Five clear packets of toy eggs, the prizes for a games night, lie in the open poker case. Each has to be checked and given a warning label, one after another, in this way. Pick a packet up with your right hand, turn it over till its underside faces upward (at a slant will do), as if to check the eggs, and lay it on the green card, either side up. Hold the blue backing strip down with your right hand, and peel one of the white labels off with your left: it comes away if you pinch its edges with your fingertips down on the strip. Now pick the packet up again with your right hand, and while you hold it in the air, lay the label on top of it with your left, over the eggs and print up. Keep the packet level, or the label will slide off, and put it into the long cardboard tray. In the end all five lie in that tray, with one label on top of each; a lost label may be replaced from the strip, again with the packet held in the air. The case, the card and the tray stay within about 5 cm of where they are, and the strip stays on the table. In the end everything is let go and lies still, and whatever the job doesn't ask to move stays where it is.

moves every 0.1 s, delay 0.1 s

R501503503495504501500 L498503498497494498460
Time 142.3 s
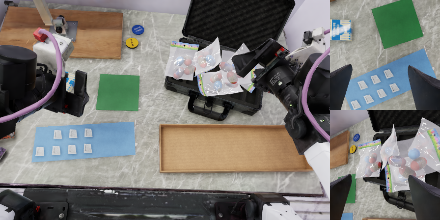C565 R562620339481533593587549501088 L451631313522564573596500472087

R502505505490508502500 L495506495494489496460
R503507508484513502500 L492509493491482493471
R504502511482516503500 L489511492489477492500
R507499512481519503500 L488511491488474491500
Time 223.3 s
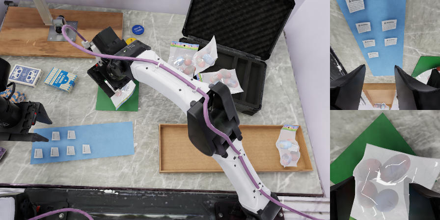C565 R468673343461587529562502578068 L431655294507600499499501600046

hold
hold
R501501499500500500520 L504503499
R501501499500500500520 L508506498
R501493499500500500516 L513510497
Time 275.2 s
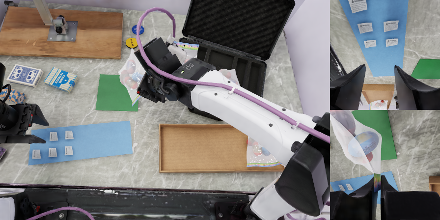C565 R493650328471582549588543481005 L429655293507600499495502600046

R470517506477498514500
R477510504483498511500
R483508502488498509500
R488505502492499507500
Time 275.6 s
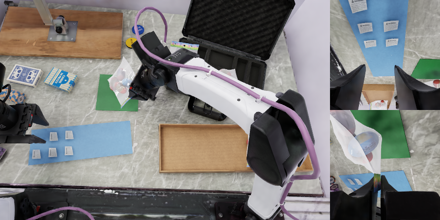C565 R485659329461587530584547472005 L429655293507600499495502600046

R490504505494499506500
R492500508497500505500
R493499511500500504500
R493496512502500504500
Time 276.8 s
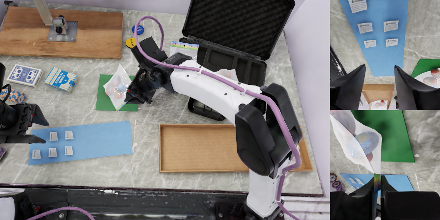C565 R482666328456587523581550469005 L429655293507600499495502600046

R501502506
R502502506
R502502505
R501502503
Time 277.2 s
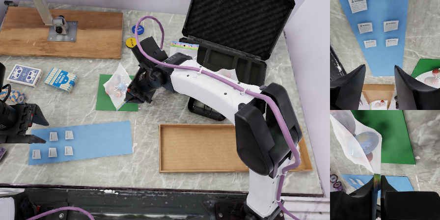C565 R482666330455586524581550469005 L429655293507600499495502600046

hold
hold
hold
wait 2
R500499499500499499540 L502505503
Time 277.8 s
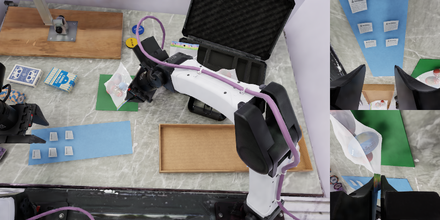C565 R482666330455586524580550468005 L429655293507600499495502600046

R500499499500499499540 L504509505
R504493501500499500539 L506514508
R509487503500499500511 L508518509
R517475504500499499507 L509520508
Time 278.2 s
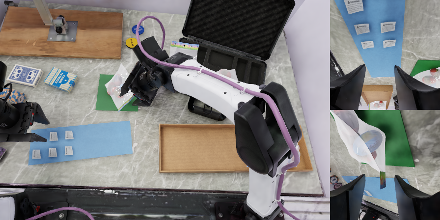C565 R482666330455586524580551468048 L429656294507600499495501600046

R525463506 L510522507
R522462504 L507517504
R512453496507493501500 L508517505
R502450485513486502500 L508518505
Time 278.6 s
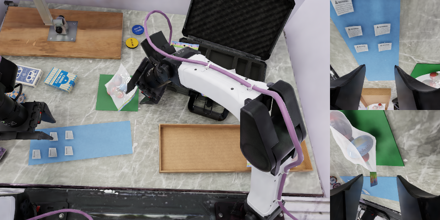C565 R488664332457588522581548466052 L431661297507600499495501600046

R494453475517480502500 L510521506
R490461467518477501500 L510522505
R488471464519476500500 L509520505
R487478468520476500500 L508518504
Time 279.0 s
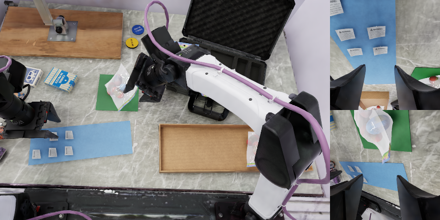C565 R486654326452584525584553486052 L433665299507600499495502600046

R486480473521477500500 L506515502
R484478476523478501500 L505513500
R482479478524478502500 L505512499
R481480479524478502500 L505512498
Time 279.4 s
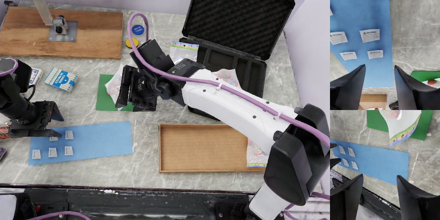C565 R481652316446581525584552514052 L434668301507600500495501600046

R480483481524478503500 L505512496
R479485482524478503500 L504512495
R478489482524478503500 L504512495
R476489483524478503500 L504512494
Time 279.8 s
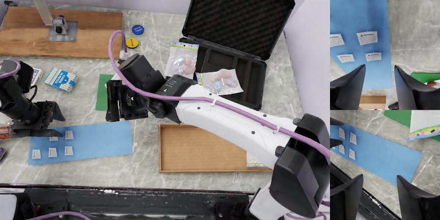C565 R475652307440576525578548541052 L434669302507600500494500600046

R474490485525478504500 L504512494
R474492487525478504500 L504512494
R474497490524479504500 L504510495
R474502492524479504500 L504509495
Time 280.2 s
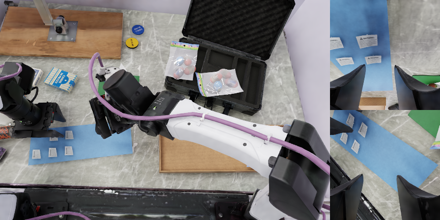C565 R468653300434571523565539565052 L434671302507600500494500600046

R474508496523479503500 L504507494
R475516497523478502500 L504507494
R476521500522478501500 L504507493
R476522500522477502500 L504507493
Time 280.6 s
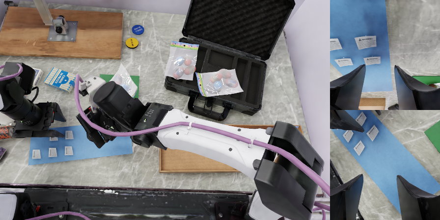C565 R461657298428566522549526583052 L434672302507600500494500600046

R475521501522476503500 L503506494
R474522500522475504500 L502503497
R478521499519479504500
R483520498515482504500
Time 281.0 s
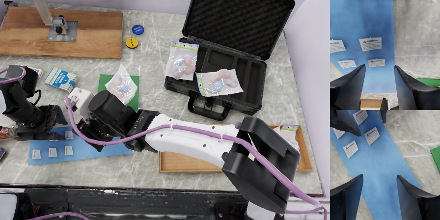C565 R456667298425563518531510594052 L435673300507600499495502600046

R488510497511488504500
R492507498507492504500
R494506498505495504500
R496508497503496504500
